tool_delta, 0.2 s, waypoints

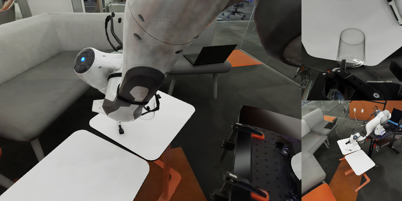R -51 455 597, 30 77 56, -92 7 40, 88. Camera 569, 3 61 79, 100 -4 0

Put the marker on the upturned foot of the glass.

R508503474491520481500
